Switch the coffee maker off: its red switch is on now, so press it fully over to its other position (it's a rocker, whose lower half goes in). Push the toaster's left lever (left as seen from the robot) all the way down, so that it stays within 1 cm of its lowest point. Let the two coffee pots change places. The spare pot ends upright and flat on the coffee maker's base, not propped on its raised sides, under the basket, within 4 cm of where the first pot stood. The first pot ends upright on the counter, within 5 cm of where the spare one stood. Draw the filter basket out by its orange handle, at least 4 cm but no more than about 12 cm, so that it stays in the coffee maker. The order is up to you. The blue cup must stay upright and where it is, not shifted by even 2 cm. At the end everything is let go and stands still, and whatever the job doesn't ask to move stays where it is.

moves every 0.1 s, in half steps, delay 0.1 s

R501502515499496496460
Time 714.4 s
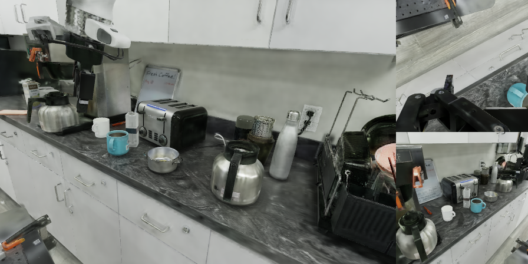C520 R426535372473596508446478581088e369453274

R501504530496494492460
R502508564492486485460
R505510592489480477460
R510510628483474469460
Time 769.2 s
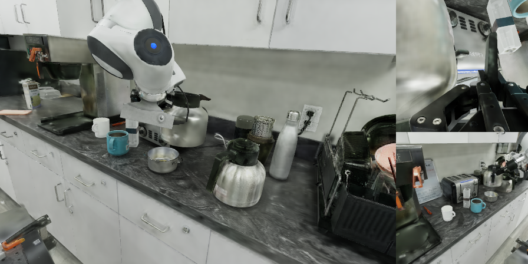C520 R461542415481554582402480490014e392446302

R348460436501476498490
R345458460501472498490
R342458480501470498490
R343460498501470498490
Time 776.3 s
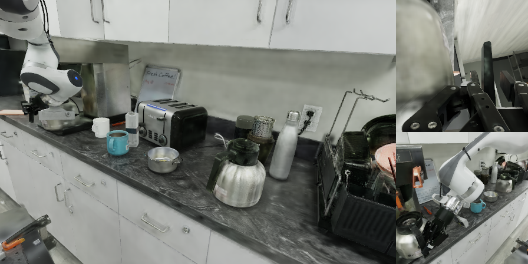C520 R315574465420554526458480412036e391469358

R524458491
R547436484
R565418476506502502500
R566386484516510508500
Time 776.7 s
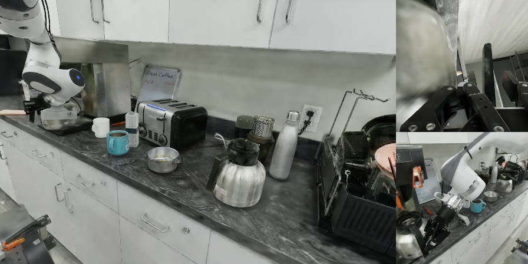C520 R319572465421554528456481412039e392467356

R559364495526520511500
R546344507536528518500
R535334514542530520500
R528336518544524525500
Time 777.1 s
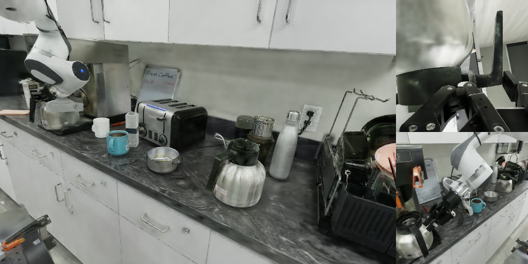C520 R330556468422544544446488417039e394460346

R523342520545518528500
R516370516539512524500
R511398512530508518500
R501430504519502513500
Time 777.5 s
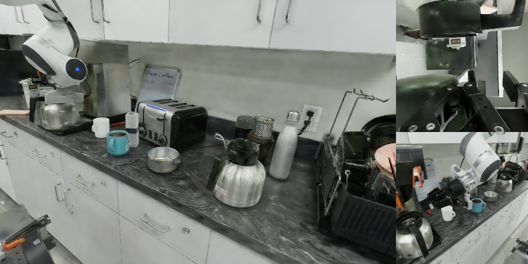C520 R334538473425525561437497423039e393455338

R492448497512498508500
R489460494509498505500
R489464494507496504500
R487464494507496504500
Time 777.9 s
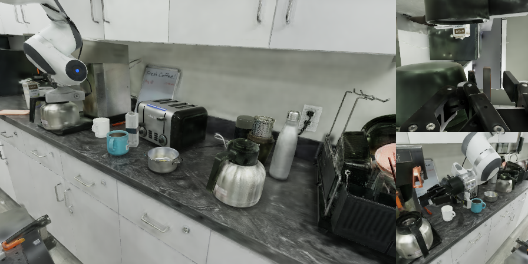C520 R335535474425521563435499424039e393454337

R487464494507496504500
R492470493505498504500
R497480495
R499490496
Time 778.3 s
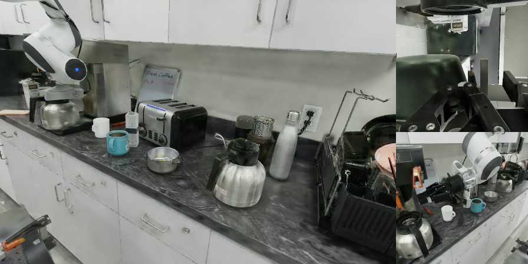C520 R334531473424518562436500423039e393454336

hold
hold
R502504501
R501502503
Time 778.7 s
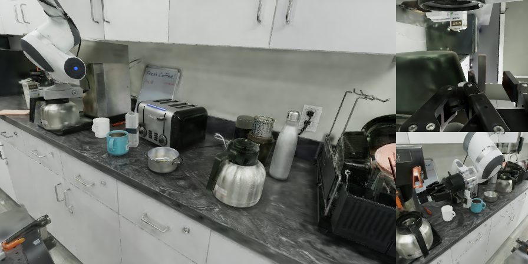C520 R334530473424517562437500423039e392453335

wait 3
R488504511
R477508520
R464512530
R457514540
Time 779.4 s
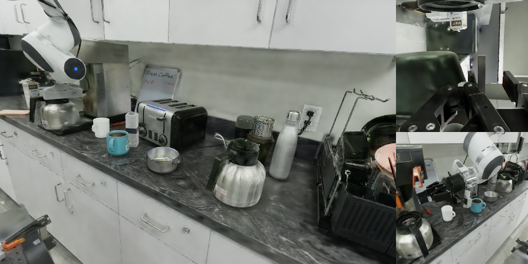C520 R333530473424517562437500423039e392454336

R456518549
R457520551
R461520552
R461518552
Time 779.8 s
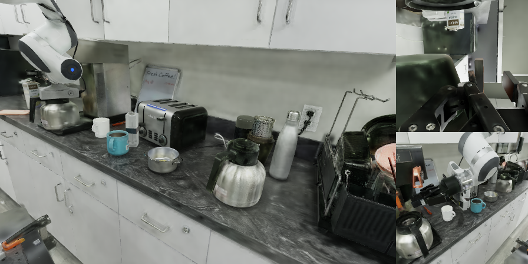C520 R327531476423517562437499422039e392455339

R464516549
R467516548
R476514540
R485512533
